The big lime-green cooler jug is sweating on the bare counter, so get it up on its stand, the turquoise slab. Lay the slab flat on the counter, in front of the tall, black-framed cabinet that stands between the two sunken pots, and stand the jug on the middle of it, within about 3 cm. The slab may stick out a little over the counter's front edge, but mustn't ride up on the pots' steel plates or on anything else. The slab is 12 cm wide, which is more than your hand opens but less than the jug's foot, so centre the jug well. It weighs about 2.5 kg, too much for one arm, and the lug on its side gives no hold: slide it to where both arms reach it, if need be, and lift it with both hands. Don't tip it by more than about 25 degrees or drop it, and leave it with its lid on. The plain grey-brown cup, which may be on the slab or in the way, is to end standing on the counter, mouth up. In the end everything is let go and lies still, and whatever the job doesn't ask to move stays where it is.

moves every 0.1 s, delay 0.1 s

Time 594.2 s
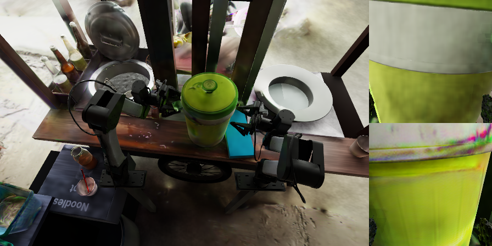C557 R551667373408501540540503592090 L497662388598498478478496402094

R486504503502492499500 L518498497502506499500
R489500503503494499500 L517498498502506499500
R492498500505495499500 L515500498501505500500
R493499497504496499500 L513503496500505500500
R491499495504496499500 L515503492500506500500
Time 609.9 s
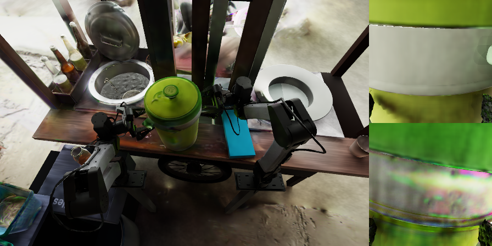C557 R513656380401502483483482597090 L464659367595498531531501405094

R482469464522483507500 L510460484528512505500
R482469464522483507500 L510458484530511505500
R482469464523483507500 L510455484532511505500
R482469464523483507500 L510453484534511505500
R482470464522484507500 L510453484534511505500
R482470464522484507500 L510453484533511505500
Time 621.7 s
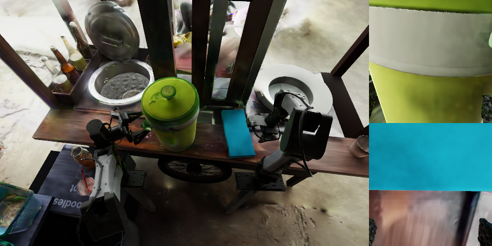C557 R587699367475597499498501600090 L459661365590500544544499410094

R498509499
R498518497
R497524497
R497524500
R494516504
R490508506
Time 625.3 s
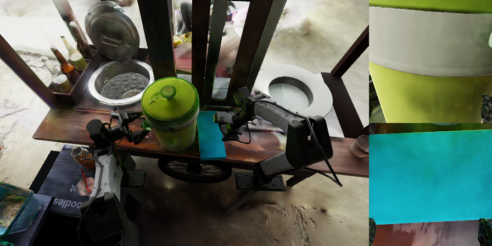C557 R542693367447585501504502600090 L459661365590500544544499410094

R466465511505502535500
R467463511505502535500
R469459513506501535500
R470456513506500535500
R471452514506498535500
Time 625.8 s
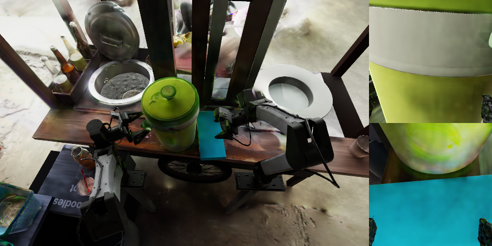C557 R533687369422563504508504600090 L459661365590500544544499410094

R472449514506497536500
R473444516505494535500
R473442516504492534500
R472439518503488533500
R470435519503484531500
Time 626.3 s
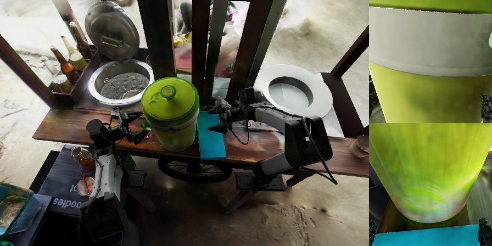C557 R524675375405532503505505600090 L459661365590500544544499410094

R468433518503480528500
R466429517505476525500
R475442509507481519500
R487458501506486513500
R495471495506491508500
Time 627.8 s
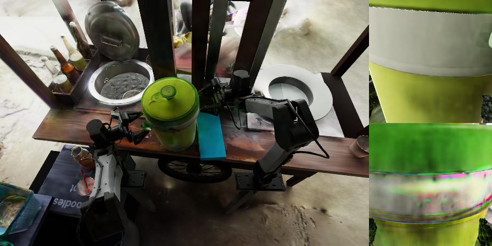C557 R513654381402504481481500598090 L459661365590500544544499410094

R500504500
R500504500
R500504500
R500504500
R500504500
R500504500
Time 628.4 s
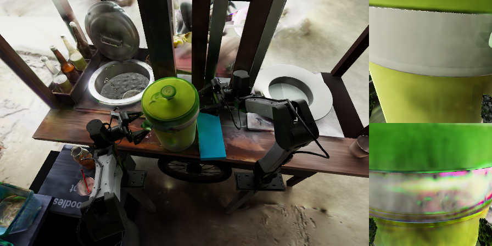C557 R513654381402504481481502598090 L459661365590500544544499410094

R500502501
hold
hold
hold
hold
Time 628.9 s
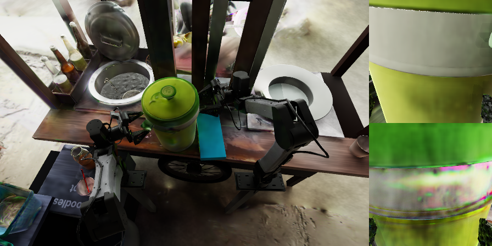C557 R513655381402504481481503598090 L459661365590500544544499410094

hold
hold
hold
hold
R501499499501501500500 L500506501500501501500
R501498498501502500500 L500513502499502502500
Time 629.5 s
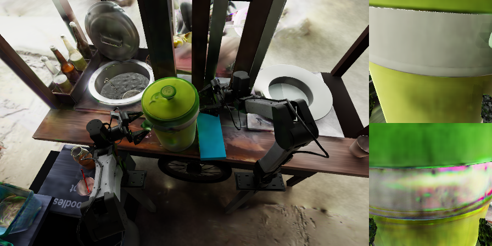C557 R513655381402504482482502598090 L459661365590500544544499410094

R502496497501503501500 L500518502498503502500
R502492497502504502500 L501521501498504502500
R501487497503504503500 L502521500499505503500
R501483498505504503500 L503521499499505503500
R501481498506504504500 L503521498500506502500
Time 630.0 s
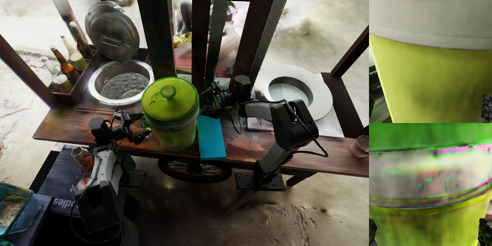C557 R513657380401504485485506599090 L458668367590504543543498410094

R501481497505504504500 L503520498500506502500
R501481496505504505500 L503519497500506501500
R501481497505503505500 L503515496501507501500
R501481497506503504500 L503511495502506500500
R501484499505503503500 L503506494502506500500
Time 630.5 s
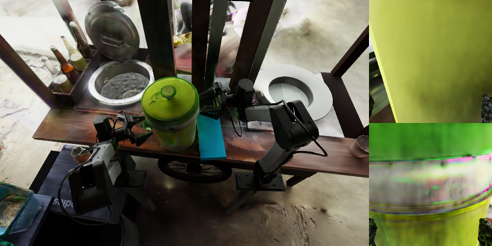C557 R514655379401500488488504599090 L458676369591508540540498408094

R501487499504503503500 L504505492502506499500
R501487498504502503500 L504505492501506498500
R501487498504502503500 L504507493500506497500
R500487499503503504500 L504507493499506497500
R500489499503503503500 L504502492501506497500
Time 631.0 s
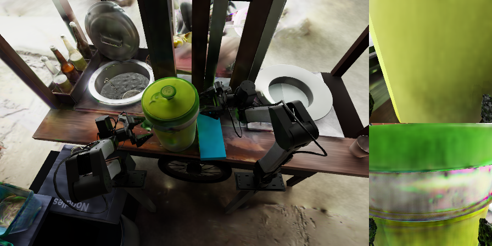C557 R514653379401498489489502599090 L458680370592510538538497408094

R500491500502502502500 L504498492503505498500
R500492502502502502500 L504495492503505497500
R500493502502502501500 L503495492501505497500
R500494502502502501500 L503494493501505497500
R500495502 L503495492500505497500
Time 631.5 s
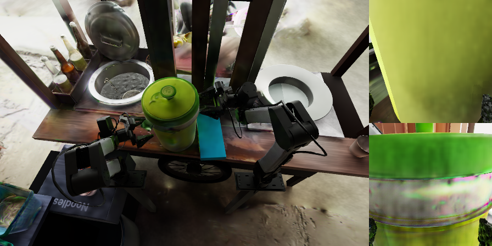C557 R514652379400497490490501600090 L459681370593510537537500407094

R500496501 L503497492499504496500
R500496500 L502499493498502497500
R500496499 L502500496498501498500
R500496499 L501501497
R500498499 L501502498
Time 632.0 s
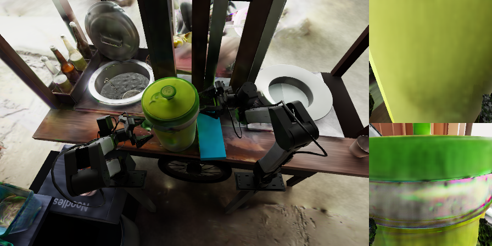C557 R514651379400497492492500600090 L459679368594507534534499406094

R500500500 L501502498
L500503499
hold
hold
hold
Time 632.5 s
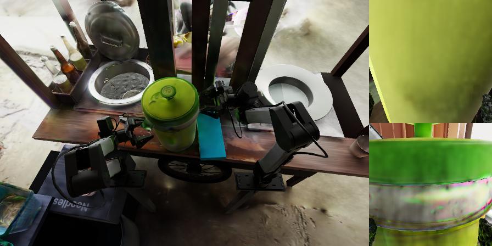C557 R514651379400497492492500600090 L459680368594507534534497406094

hold
hold
hold
R495500500500498500500 L504501502500503500500
R490500500500496501500 L508500503501506500500
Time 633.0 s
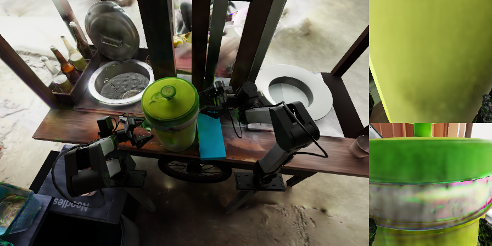C557 R514651379400497491491501600090 L460680368594507533533498406094

R486500500499495501500 L511498504502508500500
R485501502499495501500 L510495507503507500500
R489501500499495501500 L506492507504505501500
R492500498500496501500 L502490508506503501500
R491501494500495500500 L500490507505501501500
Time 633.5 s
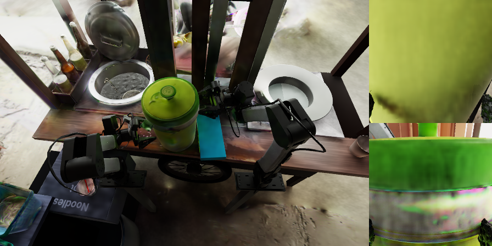C557 R510651378401496486486501599090 L463681367597507524525497403094

R489501491500494500500 L501493504503502500500
R488503485499490499500 L502494502503501501500
R487505479498487498500 L502493502504501502500
R482500477501483498500 L501496499502498504500
R477494475504479499500 L500499496499495507500
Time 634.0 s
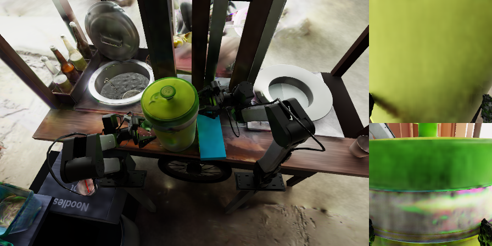C557 R510651378401496485485501599090 L464681368597508525525498403094

R473491476503479499500 L499497491499496505500
R471490475503480499500 L499496486500498501500
R471489471503482499500 L500494483501502497500
R471487470503484499500 L502491481501505495500
R475491472502485499500 L504491483501506495500
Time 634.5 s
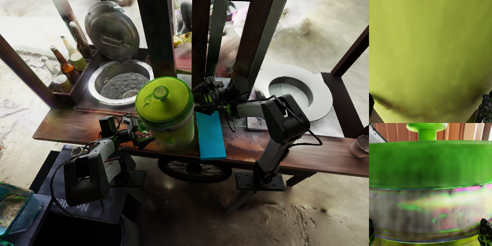C557 R504647378403496478478500598090 L461681366593513535535501406094

R477489468502486500500 L507486482502509494500
R478486465503486500500 L510482481504512492500
R478488463501486500500 L512482481504514492500
R478489462500486499500 L514482482503515492500
R479491462501486500500 L514482482503515492500
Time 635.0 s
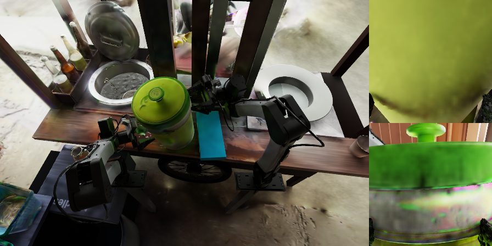C557 R502645377403496477477501597090 L461681365592514536536502407094

R482496463500487499500 L515481484504516492500
R484501463499488498500 L516480486506516493500
R486504463498488498500 L516479486506516493500
R486505464499487498500 L515479486507515493500
R500500500500500500500 L500500500500500500500
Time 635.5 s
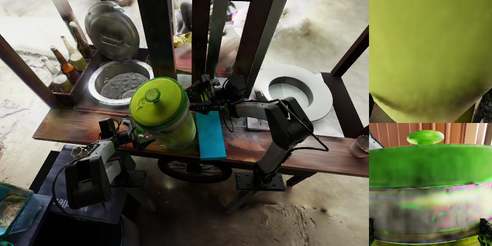C557 R500642375403495478478500598090 L461682365593514534535500406094

R500500500 L500500500500500500500
R497497500 L497500495
R497497498 L497499496
R497496496501497500500 L498498496
R497496494502496500500 L498495499
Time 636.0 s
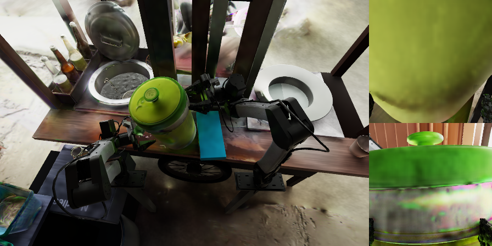C557 R500642377402495481481503598090 L461684363593514533534499406094

R497496493503496500500 L498493501
R497496493503496500500 L498492502
R497496493503496500500 L498492503
R497496492502496501500 L498493503
R497496492502496501500 L499495501
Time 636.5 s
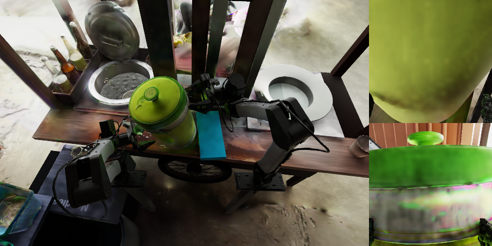C557 R500642377402495481481503598090 L461683364593514533533501406094

R497496492502495501500 L500498500
R498496493503496501500
R498496493503496501500
R492498491502496501500 L501499506500501501500
R487500488502495501500 L502498512501502501500
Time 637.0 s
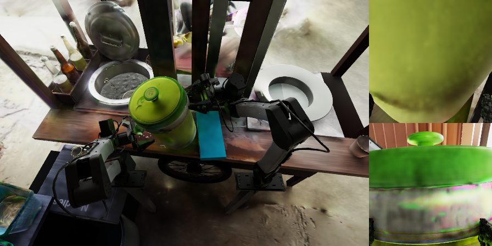C557 R500642377402495480480503598090 L461683364593514533534500406094

R486502485501494500500 L505490508504506499500
R488507484499493499500 L508481501509510497500
R491510481498491497500 L510474495515512496500
R491512476498488496500 L512468490519514494500
R493511472498487496500 L514466487521516493500
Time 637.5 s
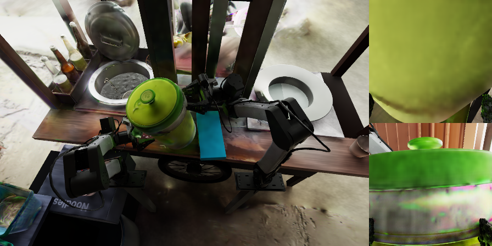C557 R498641375402494479479501598090 L461683365594515532533495406094

R496511468498486496500 L516463484522517493500
R498511469498489496500 L518465486521518492500
R501511470498491497500 L521466488520519492500
R503511471499494498500 L522466492520520491500
R503510472499495498500 L522466495520520491500
